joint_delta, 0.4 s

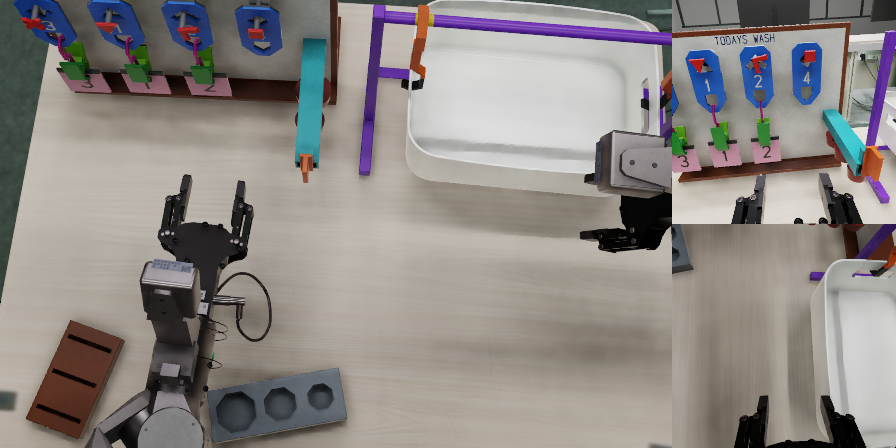R joints 38 70 -54 -101 17 14 58, 391 -233 190, 13 50 -85, 99 -5 12, 50. L joints 14 31 46 -98 -12 -19 45, 394 157 150, 100 -5 -8, -5 -100 -2, 49. Camera 124 9 975, 28 2 -96, 7 -100 0

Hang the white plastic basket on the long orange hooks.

R489526504476513501491499 L512500474494494500492501
